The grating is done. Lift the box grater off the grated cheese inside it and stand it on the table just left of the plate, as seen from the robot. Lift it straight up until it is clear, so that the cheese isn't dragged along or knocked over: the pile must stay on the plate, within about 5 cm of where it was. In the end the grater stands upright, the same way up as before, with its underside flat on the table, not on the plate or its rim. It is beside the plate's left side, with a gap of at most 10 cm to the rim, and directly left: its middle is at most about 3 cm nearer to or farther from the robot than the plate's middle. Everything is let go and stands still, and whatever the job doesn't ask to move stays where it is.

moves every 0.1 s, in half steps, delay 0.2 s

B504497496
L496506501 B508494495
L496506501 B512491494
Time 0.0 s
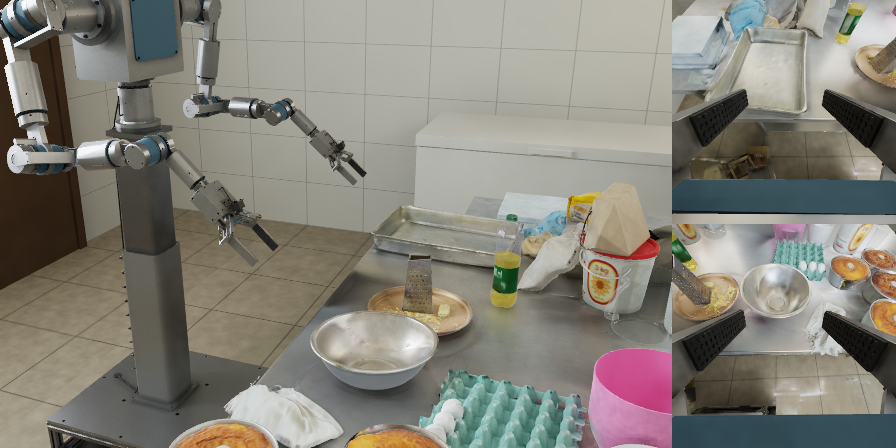C520 R461654603569567471463499407093e325607652 L521664796571566474465500406092e387609852 E500548

B514488493
B515487492
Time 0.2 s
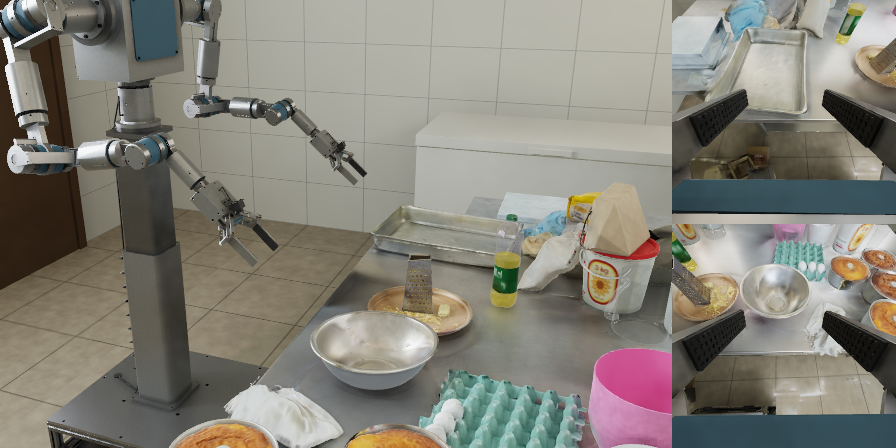C520 R461654601569567471463499407093e326607651 L522664795571566474465500406092e388609851 E500548

B515487492
B515487492
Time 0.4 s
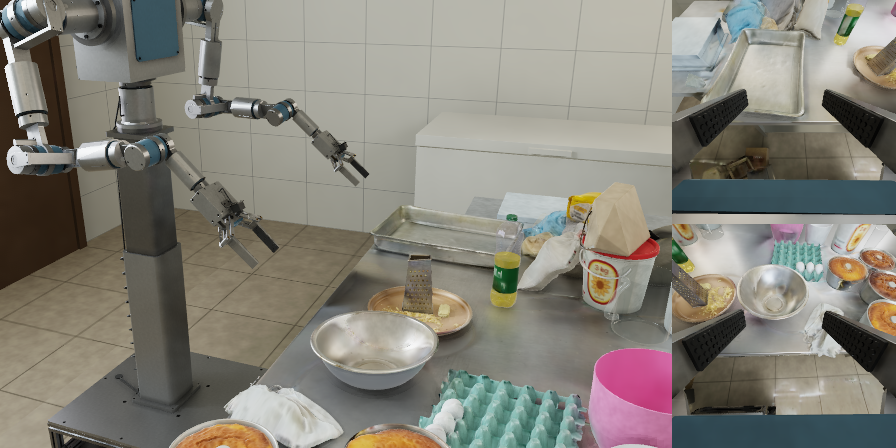C520 R461654598569567471462499408093e326607649 L524664791570566473464500407092e390609849 E500548

B515487492
B515487492
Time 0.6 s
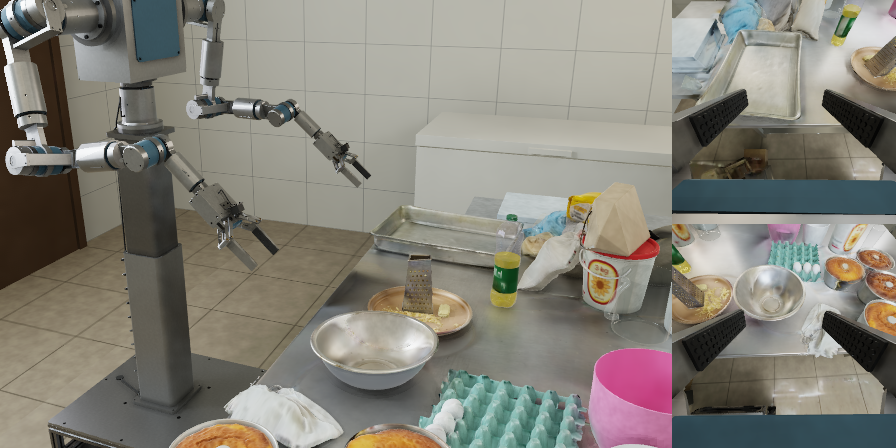C520 R461654595568567470461499408093e326607647 L525664787570566473464500407092e392609846 E500548

B515487492
B515487492
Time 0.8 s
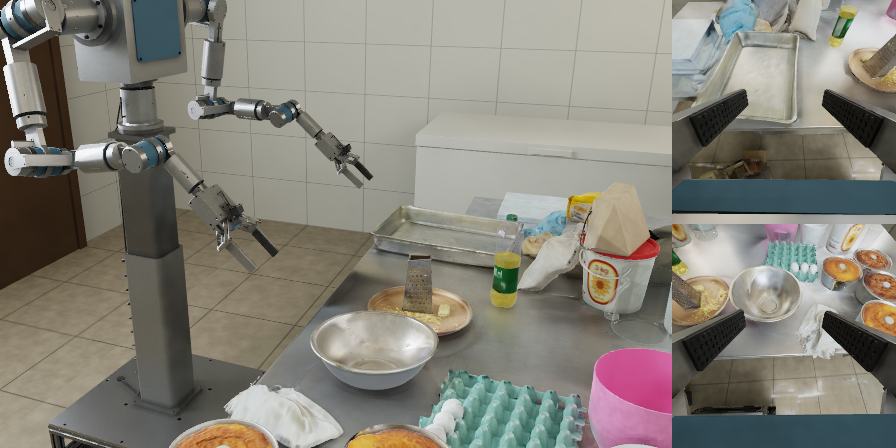C520 R461654592568567470461499408093e327607645 L527664784570566472463500407092e393609844 E500548

B515487492
B515487492
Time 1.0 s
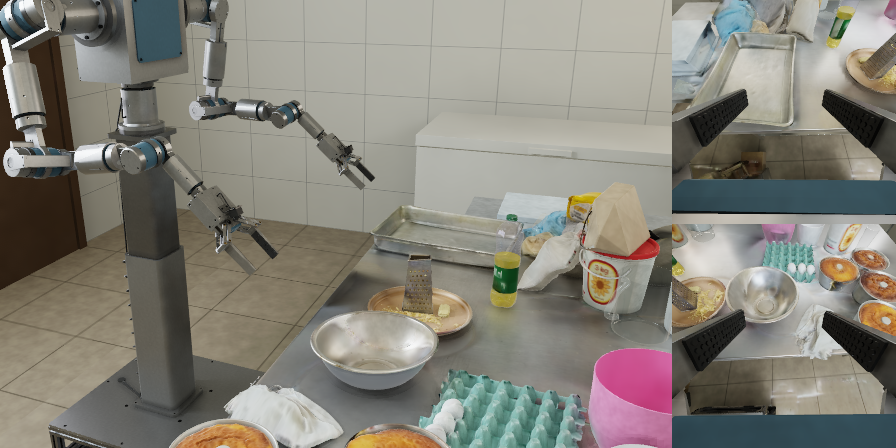C520 R461654589568567469460499408093e327607643 L528664780570566472462500407092e395609841 E500548

B515487492
B515487492
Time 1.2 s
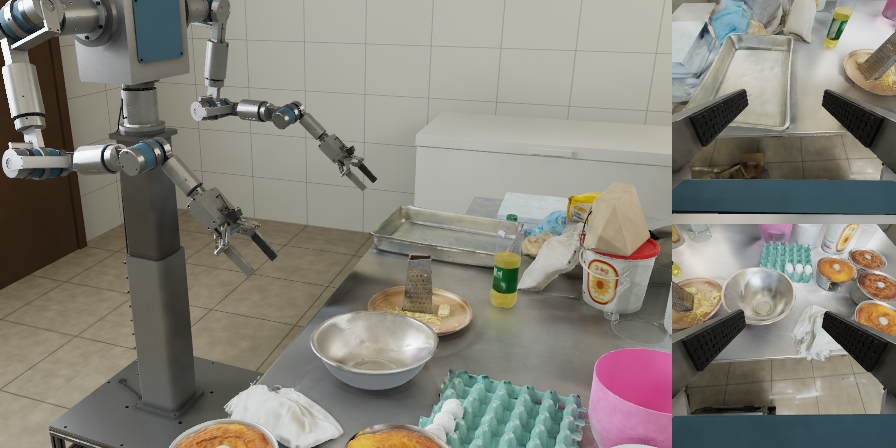C520 R461654586568567469459499409093e328607641 L529664777569566471462500408092e397609838 E500548

B515487492
B515487492
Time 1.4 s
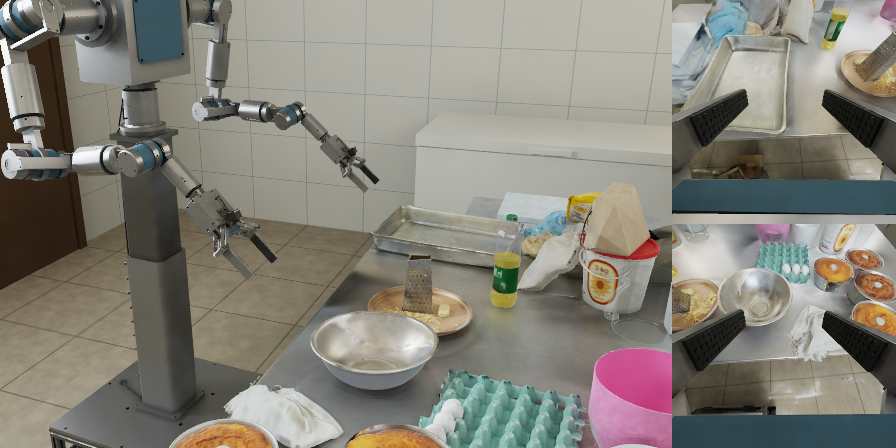C520 R461654583567567468458499409093e328607639 L531664773569566471461500408092e399609836 E500548

B515487492
B515487492
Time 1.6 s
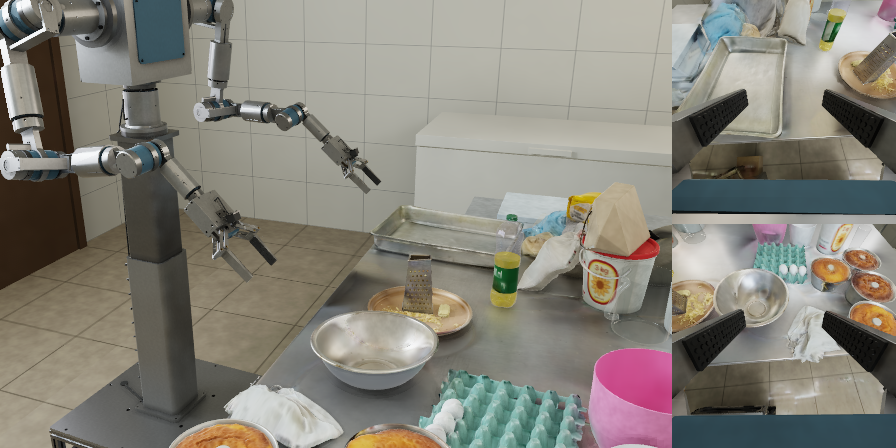C520 R460654580567567468458499409093e328607637 L532664769569566470460500408092e401609833 E500548

B515487492
B515487492
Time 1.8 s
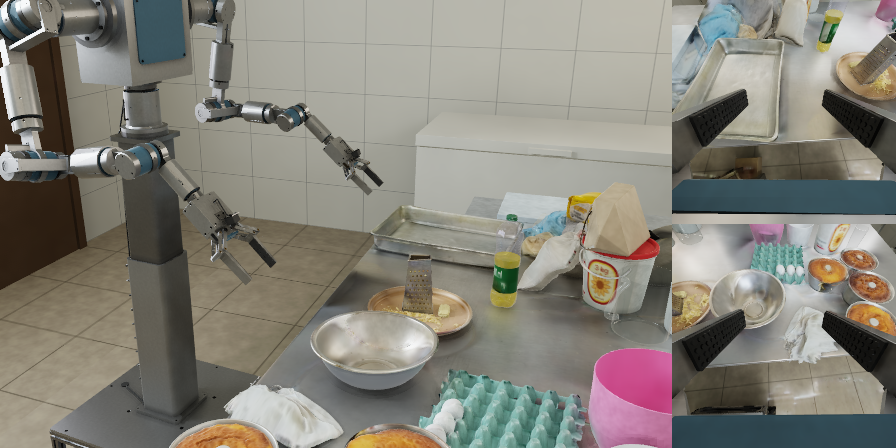C520 R460654577567567467457499410093e328607635 L533664766569566470460500409092e403609831 E500548

B514487492
B514487492
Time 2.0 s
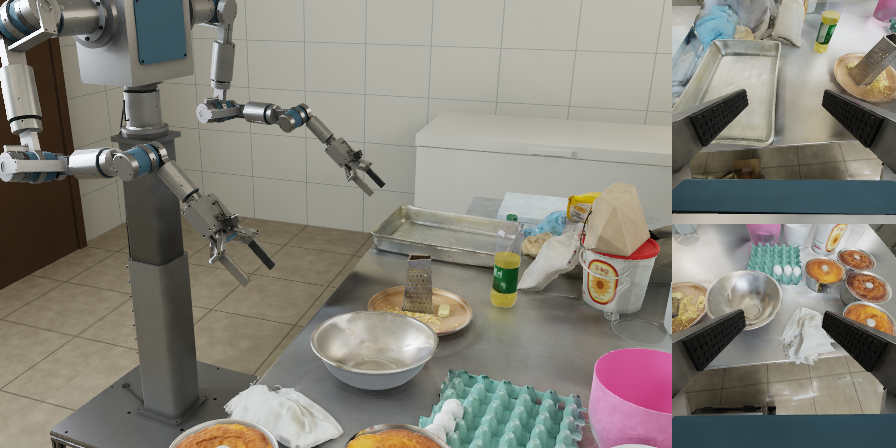C520 R460654574567567466456499410093e329607633 L535664762568566469459500409092e404609828 E500548

B515487492
B515487492
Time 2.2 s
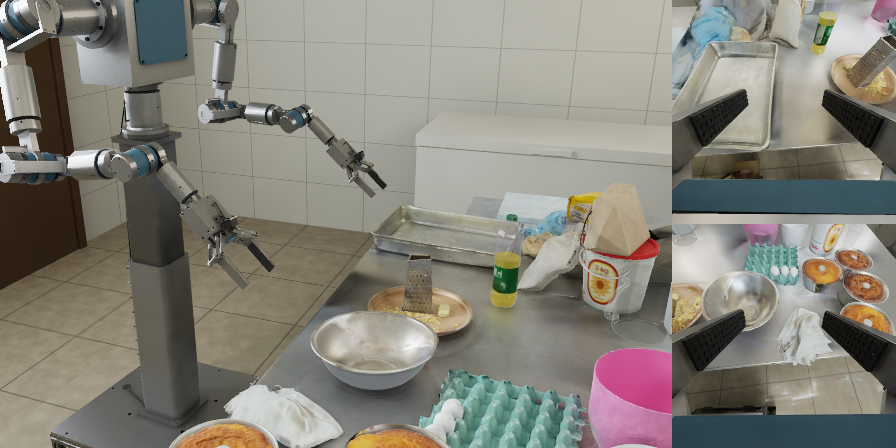C520 R460654571566567466456499410093e329607631 L536664759568566468458500409092e406609825 E500548

B515487492
B515487492
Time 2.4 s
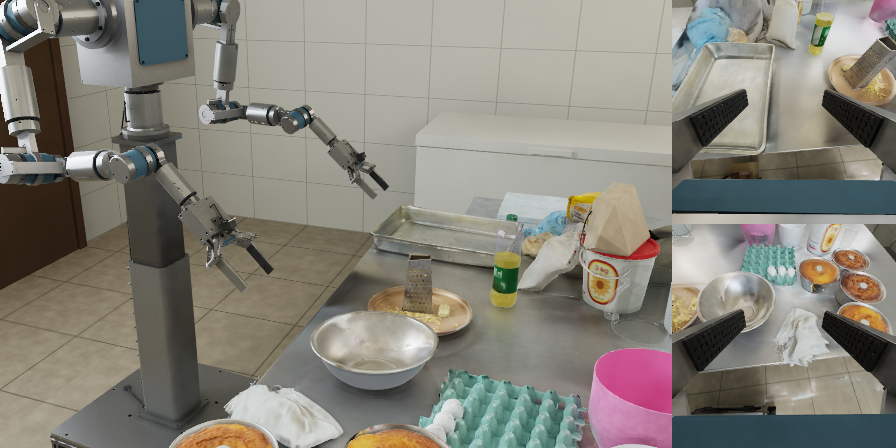C520 R460654568566567465455499411093e329607629 L537664755568566468457500410092e408609823 E500548

B515488492
B515488492
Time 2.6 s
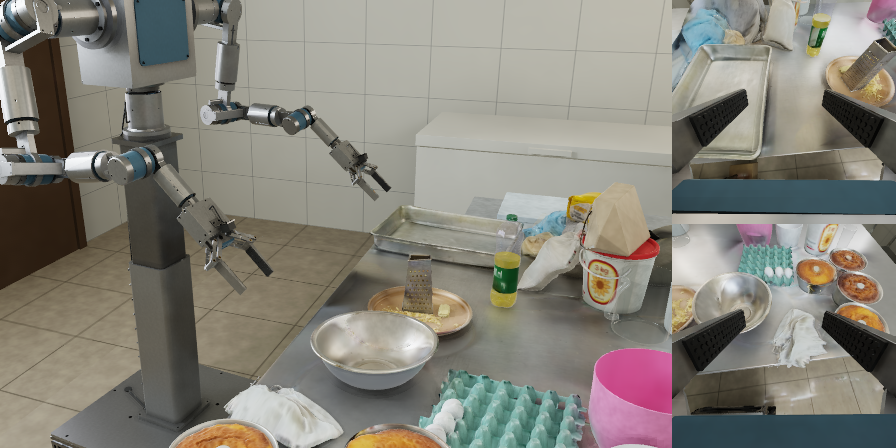C520 R459654565566567465454499411093e329607627 L538664751568566467457500410092e410609820 E500548

B515488492
B515487492
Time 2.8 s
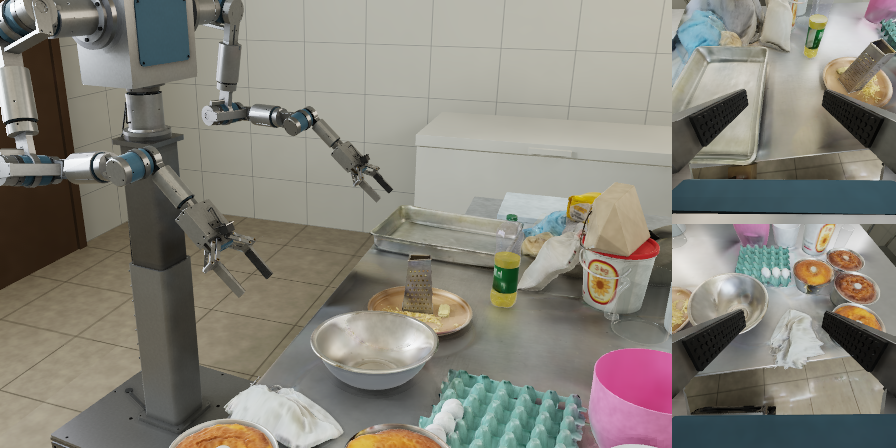C520 R459654562566567464453499411093e330607625 L540664748567566467456500410092e411609818 E500548

B515487492
B515487492
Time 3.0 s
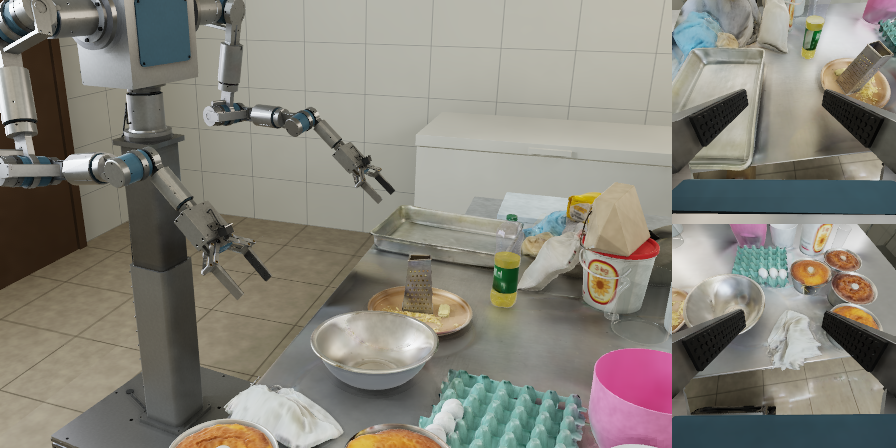C520 R459654559565567464453499412093e330607623 L541664744567566466455500411092e413609815 E500548

B515487492
B515487492
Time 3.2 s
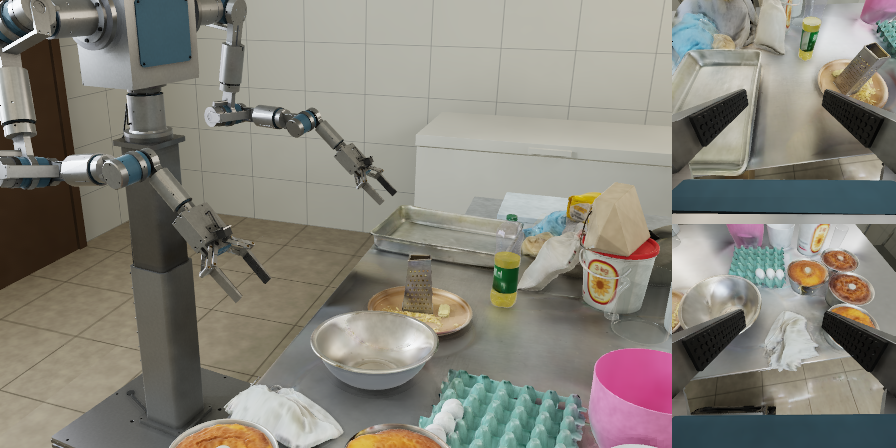C520 R458654556565567463452499412093e330607621 L542664740567566466455500411092e415609812 E500548

B515487492
B515487492
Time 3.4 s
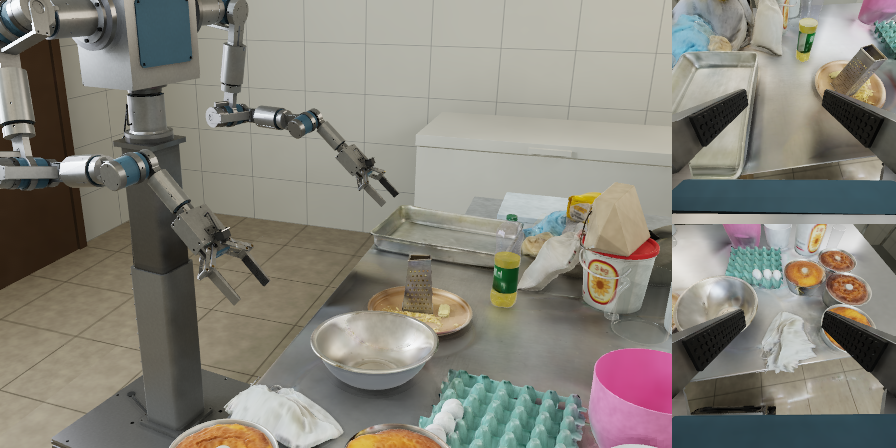C520 R458654553565567463451499413093e330607619 L543664737567566465454500411092e416609810 E500548

B515487492
B515487492
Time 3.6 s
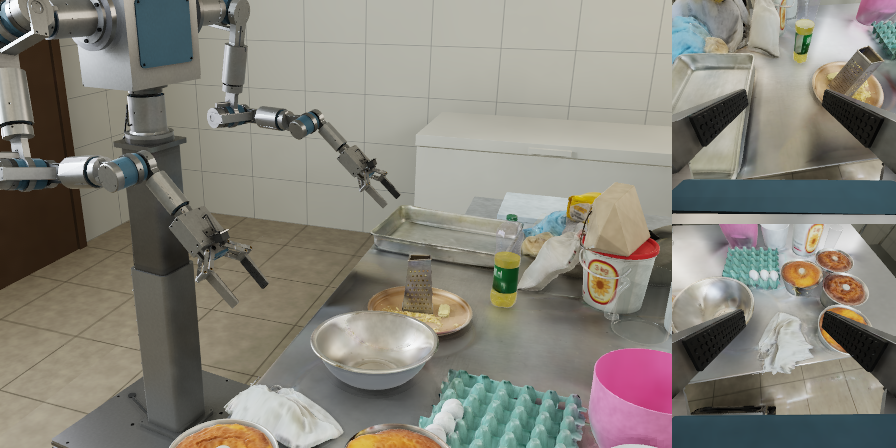C520 R458654550565567463451499413093e330607617 L544664734567566465453500412092e417609808 E500548

B515487492
B515487492
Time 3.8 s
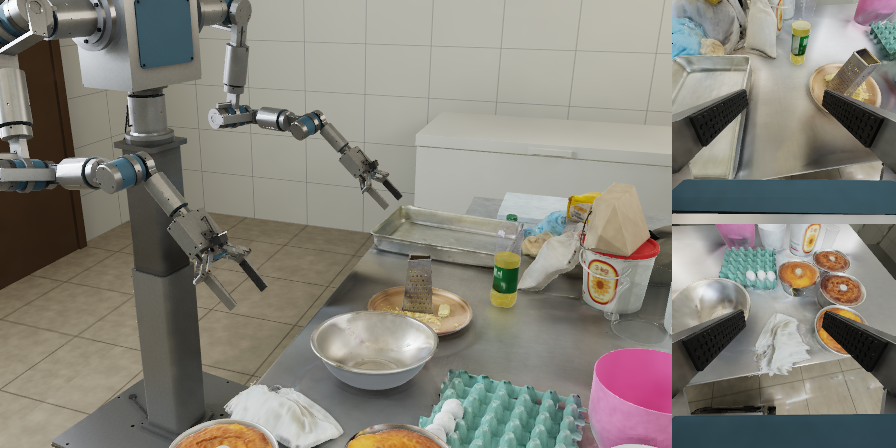C520 R457654547564567462450499413093e330607615 L545664730566566464453500412092e419609805 E500548

B515487491
B516487492
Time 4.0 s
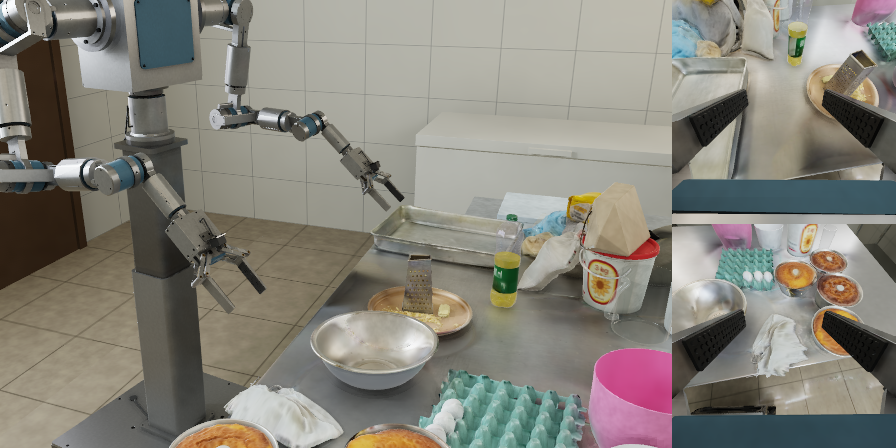C520 R457654544564567461449499414093e330607613 L546664726566566464452500412092e421609801 E500548

B516487492
B515487492
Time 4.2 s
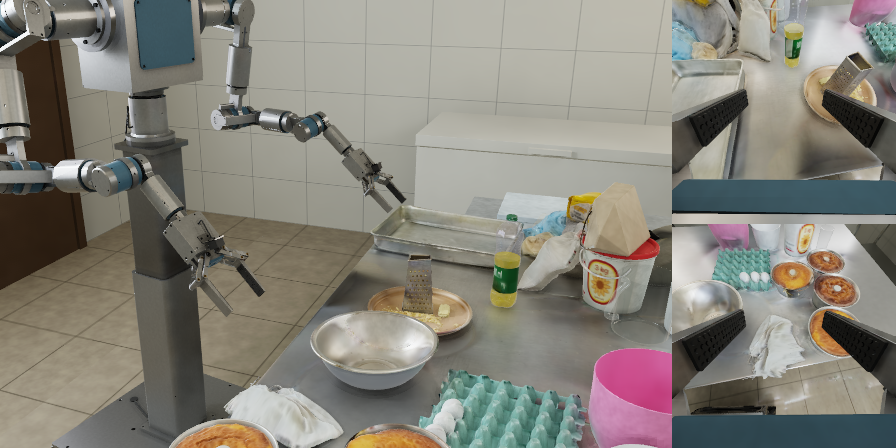C520 R456654540564567461449499414093e330607611 L547664722566566463451500413092e423609799 E500548

B515487492
B515487492
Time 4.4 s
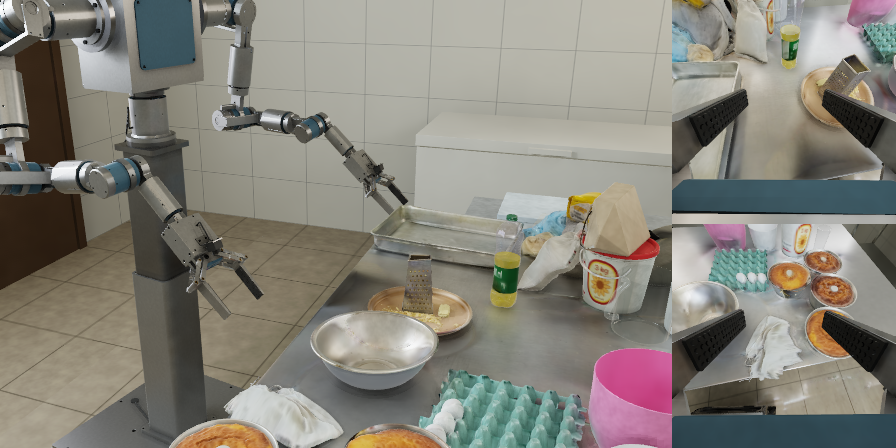C520 R456654537563567460448499415093e331607609 L548664718565566463450500413092e424609796 E500548

B515487492
B515487492
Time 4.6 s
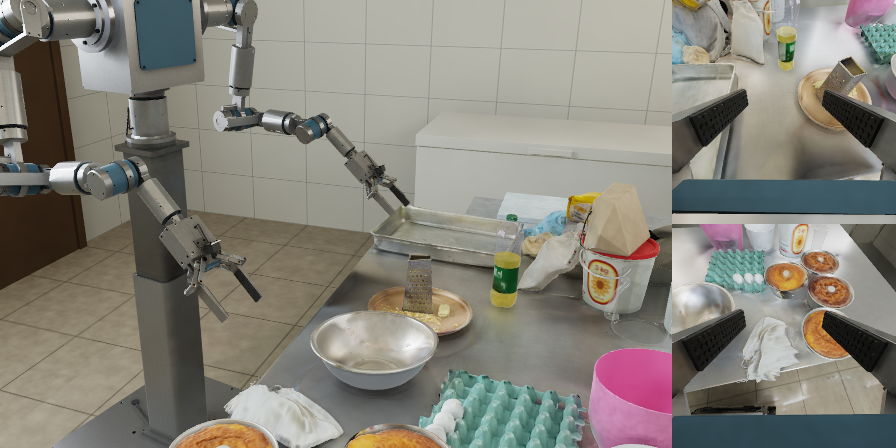C520 R455654534563567460447499415093e331607607 L549664714565566462450500414092e426609793 E500548

B515488492
B515488492
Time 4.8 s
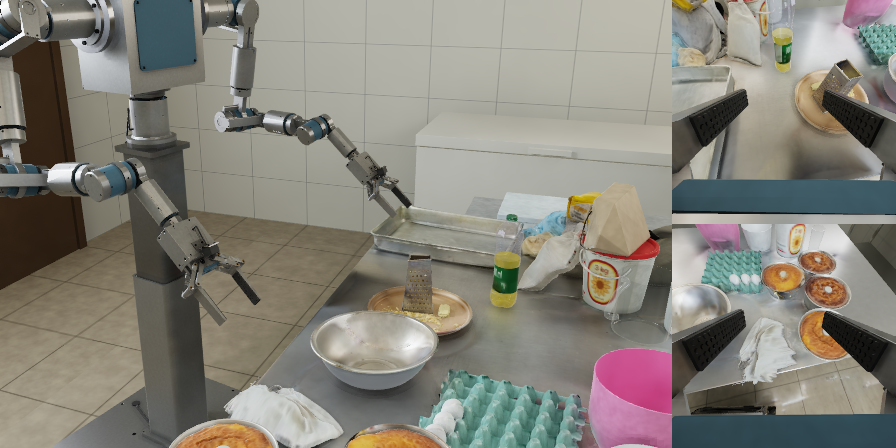C520 R455654531563567459447499415093e331607604 L550664711565566462449500414092e427609790 E500548

B515488492
B515487492
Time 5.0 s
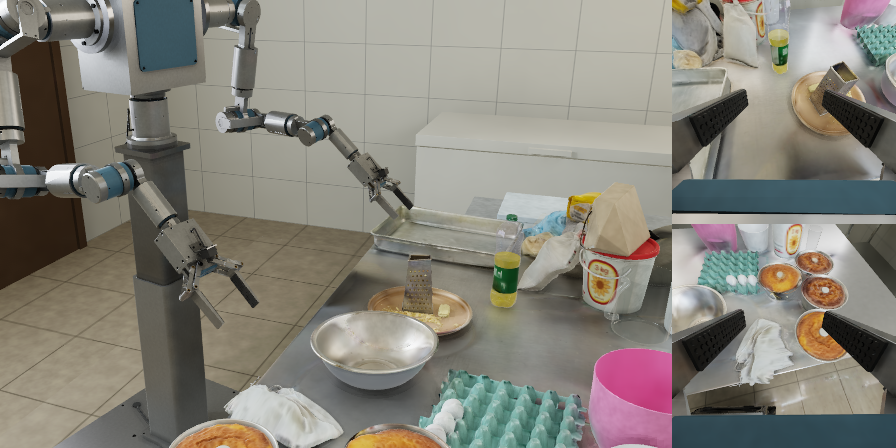C520 R454654528562567459446499416093e331607602 L550664707564566461448500414092e429609788 E500548

B515487492
B516487492
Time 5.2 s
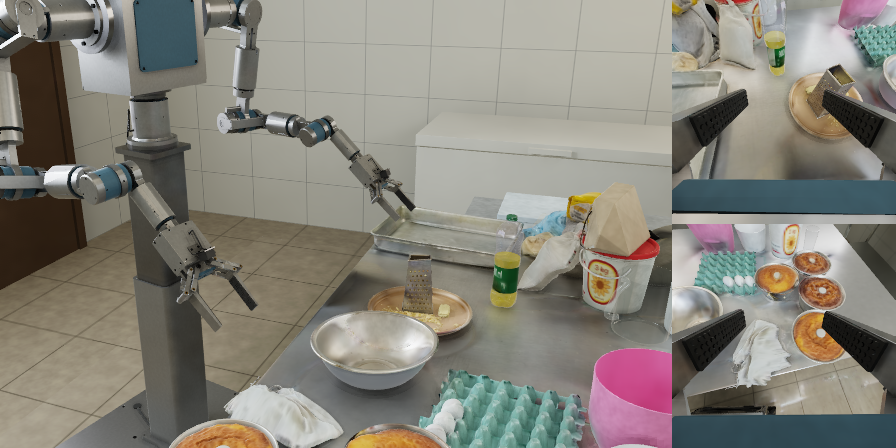C520 R454654526562567459446499416093e331607601 L551664704564566461448500415092e430609786 E500548

B516487492
B516487492
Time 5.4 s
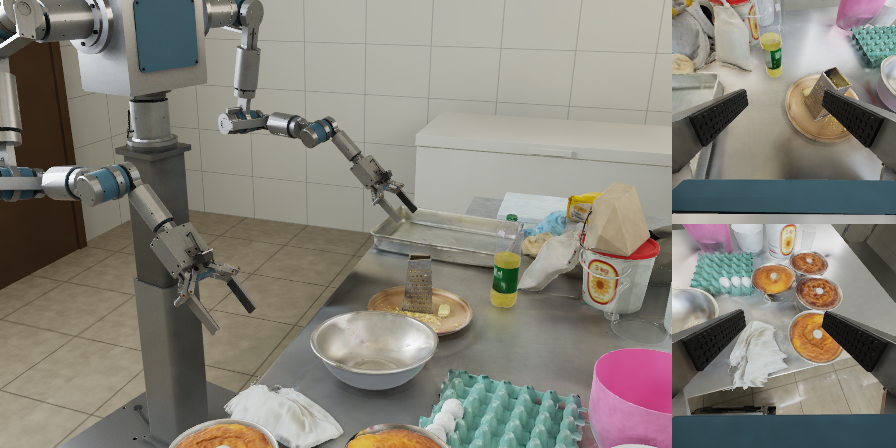C520 R453654523562567458445499417093e331607599 L552664700564566460447500415092e431609783 E500548

B515487491
B515487492
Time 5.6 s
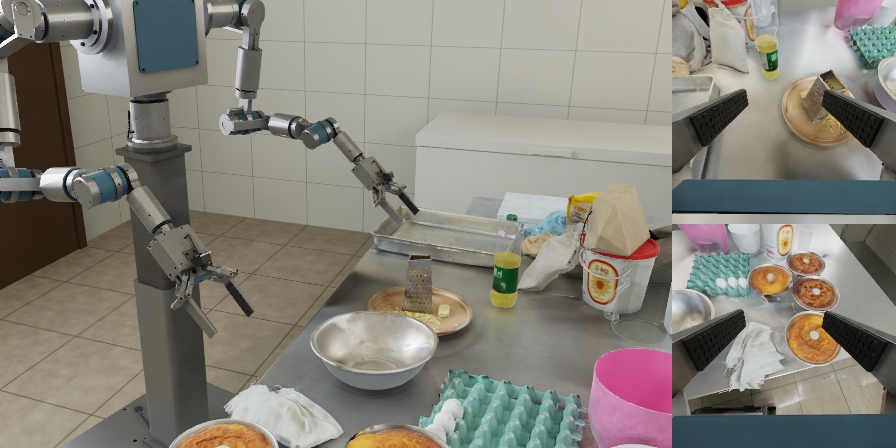C520 R453654519561567457444499417093e331607596 L553664696563566460446500416092e433609779 E500548

B515487492
B515487492
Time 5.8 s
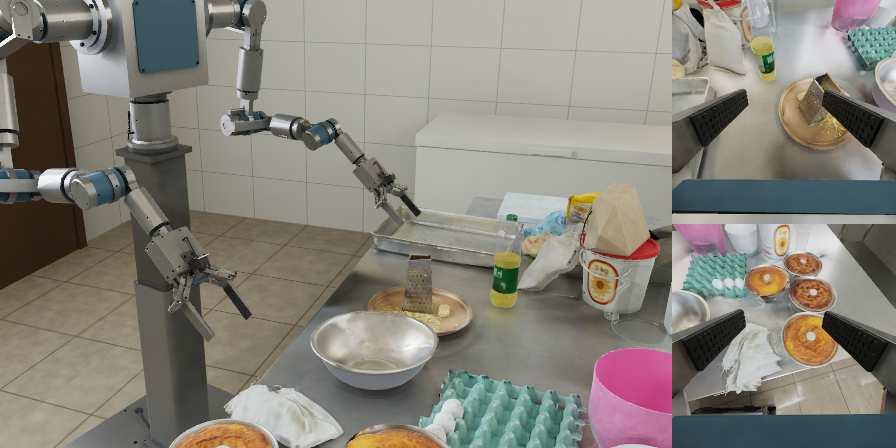C520 R452654516561567457443499418093e331607594 L554664692563566459446500416092e434609776 E500548

B515487492
B515487492
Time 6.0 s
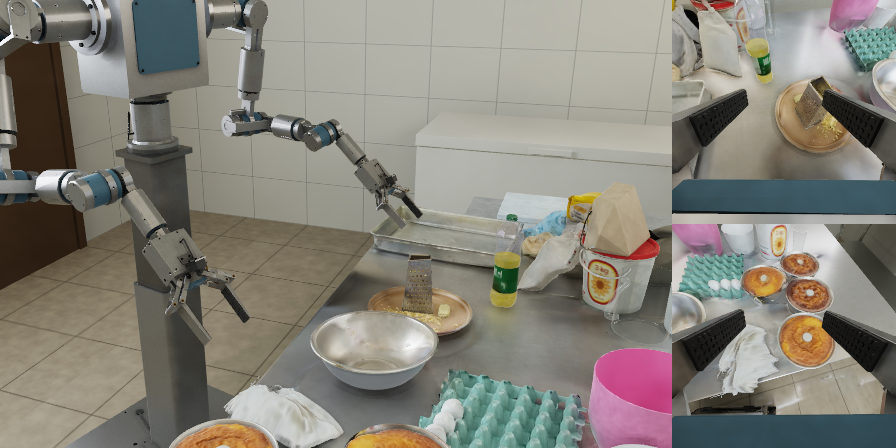C520 R451654513561567457443499418093e331607592 L554664688563566459445500416092e436609773 E500548

B515488492
B512491494
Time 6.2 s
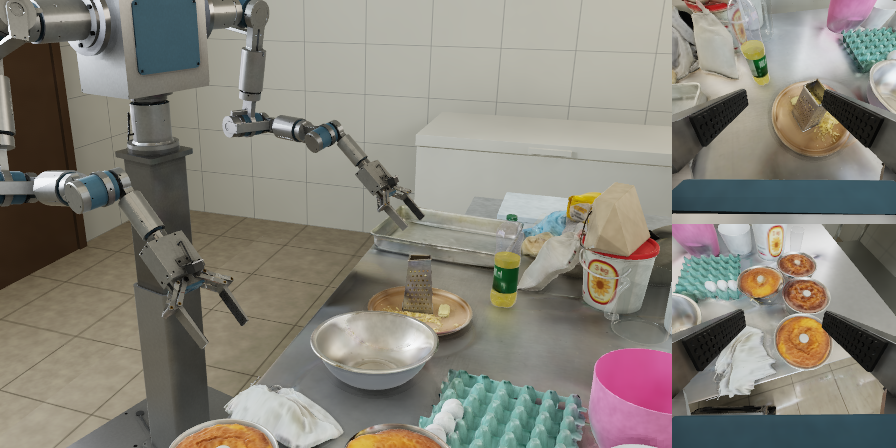C520 R451654510560567456442499418093e331607590 L555664684563566458445500417092e437609770 E500548

B508494496
B504497498
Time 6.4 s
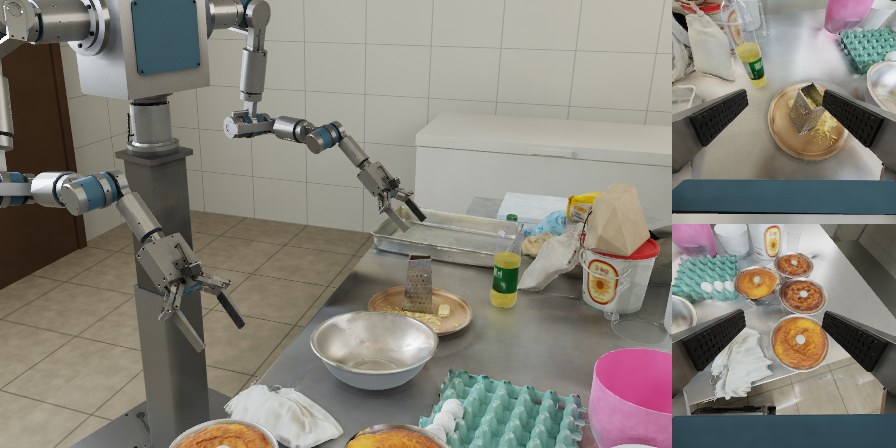C520 R450654508560567456442499419093e331607588 L556664681562566458444500417092e438609768 E500548

hold
hold
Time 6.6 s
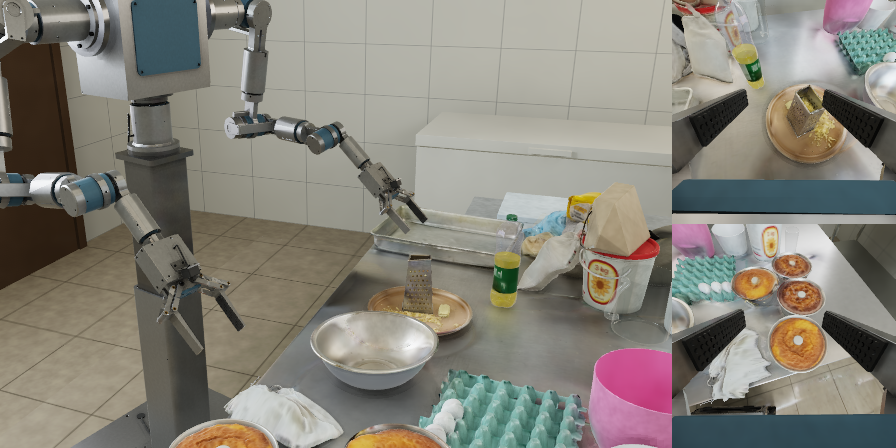C520 R450654507560567455441499419093e331607588 L556664679562566458444500417092e439609767 E500548

hold
L500504500e502500499
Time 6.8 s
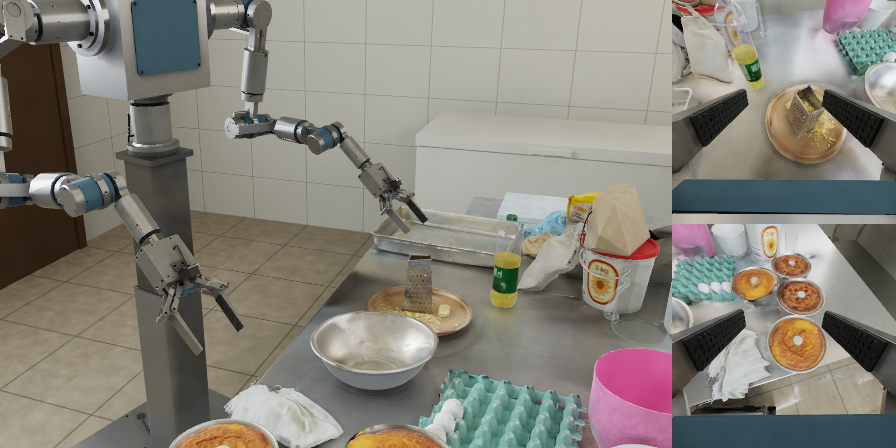C520 R450654507560567455441499419093e331607588 L556664679562566458444500417092e439609767 E500548

L494514499502496503500e501500494
L486524498505492507500e502502489
L482532495505490507500e501502484
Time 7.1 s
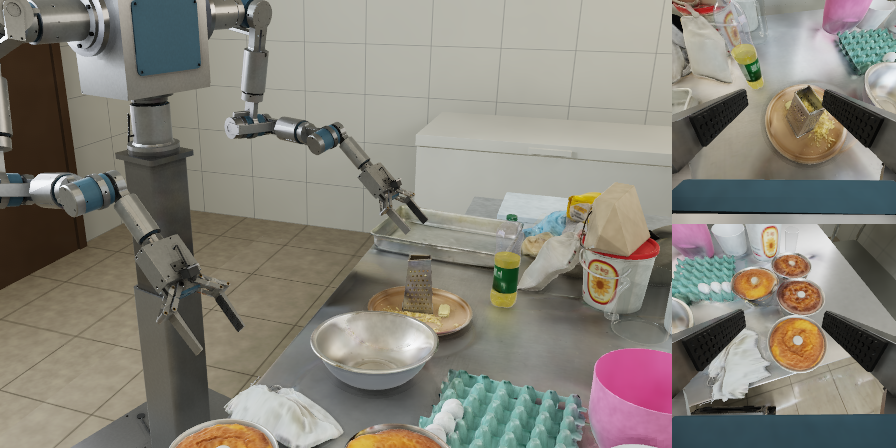C520 R450654507560567455441499419093e331607588 L556666680562567459445500416092e439609766 E500548

L479536495505486507500e501502480
L475536493506482505500e502502474
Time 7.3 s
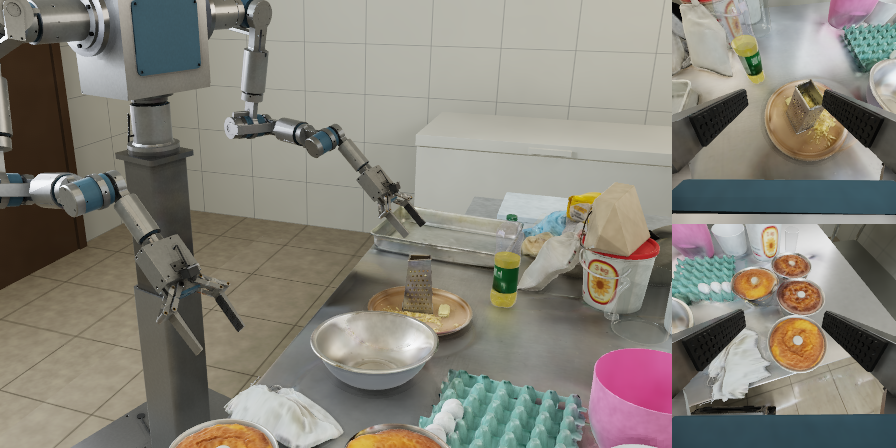C520 R450654507560567455441499419093e331607588 L554669679562569463449499414092e439609765 E500548

L477530492508480501500e502502472
L481522491507480500500e503500469
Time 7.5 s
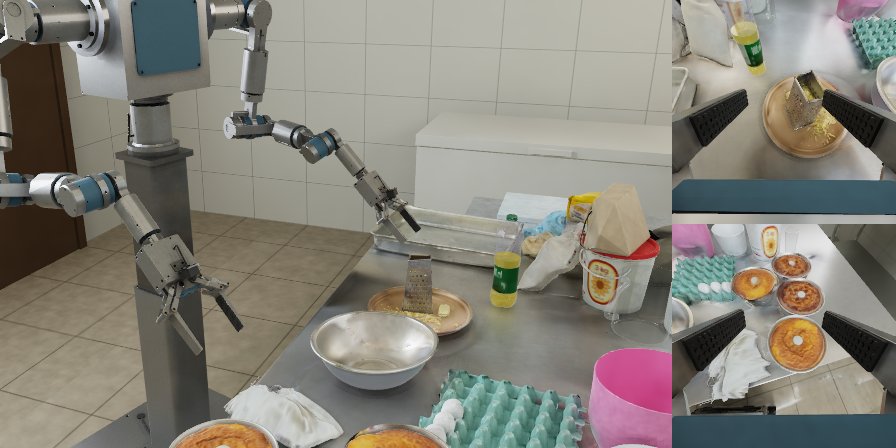C520 R450654507560567455441499419093e331607588 L551674679562572469455500410092e439610762 E500548

L485510489507480495500e503500469
L486498483503480490500e501500470
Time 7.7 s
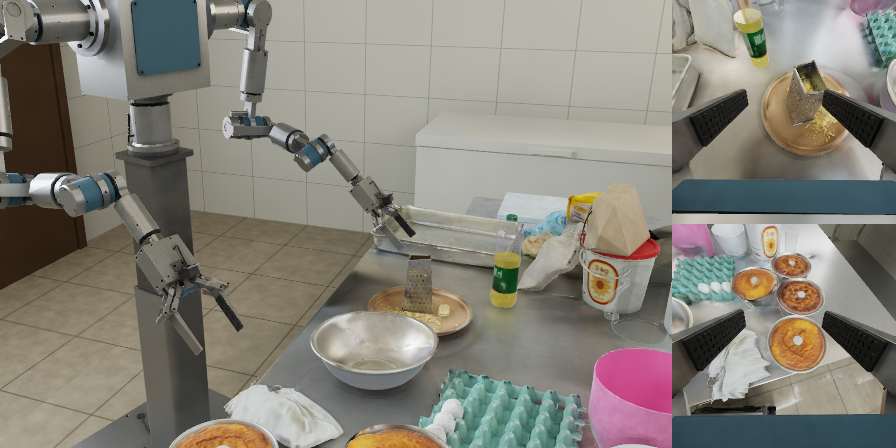C520 R450654507560567455441499419093e331607588 L549677678565572476463502407092e439610759 E500548

L488486479501480487500e499500471
L493474476498482484500e501498470
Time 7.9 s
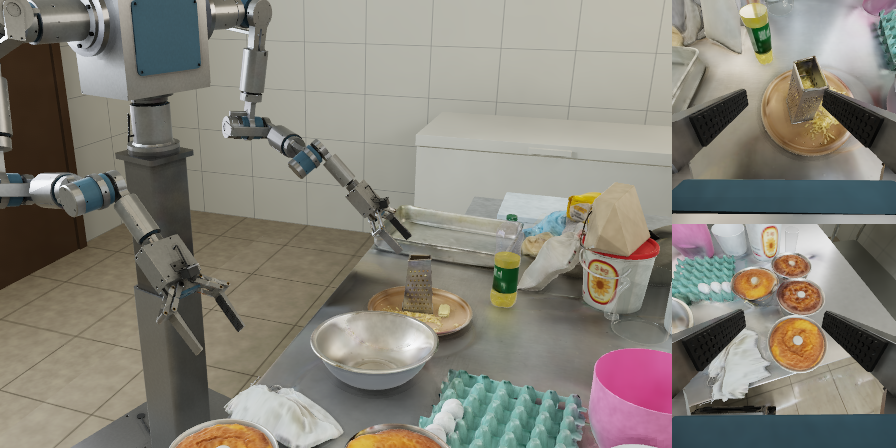C520 R450654507560567455441499419093e331607588 L547677676569571482471504404092e440610756 E500548

L495464472496484481500e499498471
L494460470495486482500e499498474
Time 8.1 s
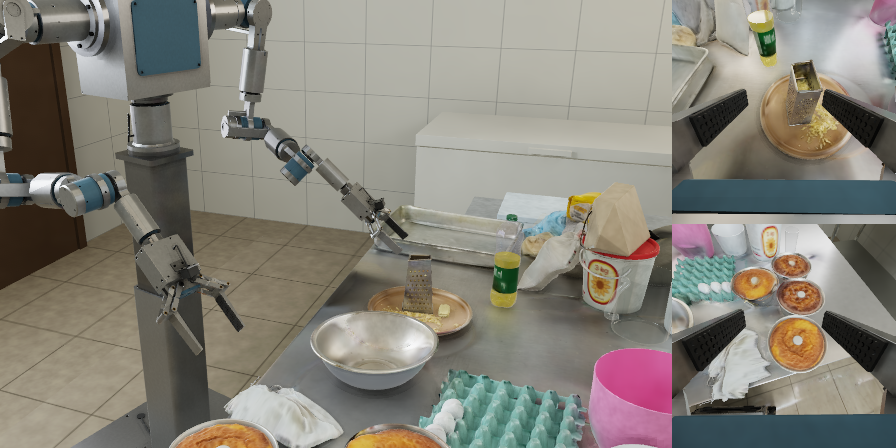C520 R450654507560567455441499419093e331607588 L546674674574566487479504402092e439609752 E500548

L495458472495490482500e501498477
L496462473494494485500e500498483
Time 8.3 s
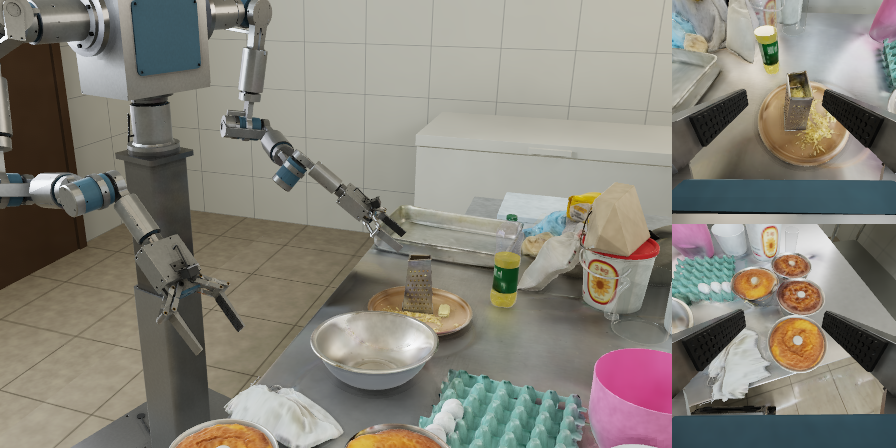C520 R450654507560567455441499419093e331607588 L545671672578562489484503401092e439609750 E500548

L498470480494496487500e499498488
L498482487495496493500e500500493
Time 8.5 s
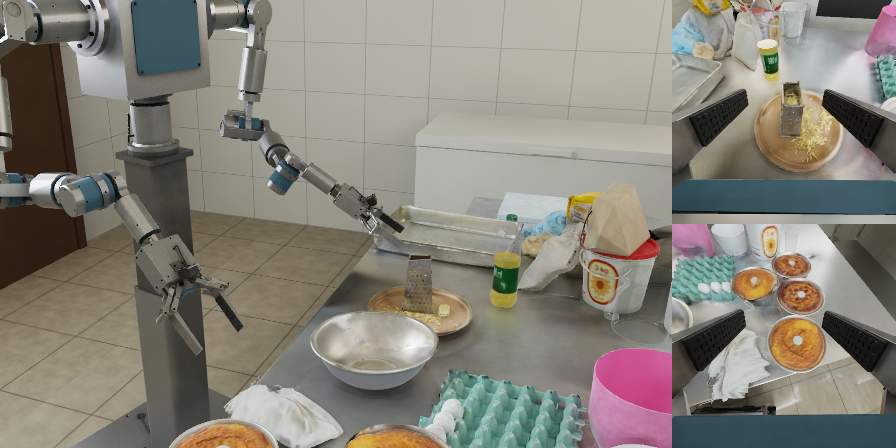C520 R450654507560567455441499419093e331607588 L545666668582556491488502401092e439609748 E500548

L499494496e501500494
hold
